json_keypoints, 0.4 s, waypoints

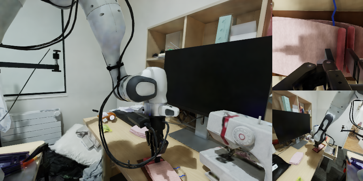R 524 -121 43, -4 -13 -99, 16 98 -13, 23. Camera 206 -477 374, 52 84 -15, 85 -52 3
{"arm": {"points": [528.4, -106.1, 161.8, 520.6, -142.3, 45.6, 527.3, -100.4, 40.0]}}

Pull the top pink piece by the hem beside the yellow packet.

{"arm": {"points": [529.6, -106.5, 147.4, 523.5, -142.1, 31.1, 530.1, -101.0, 25.7]}}
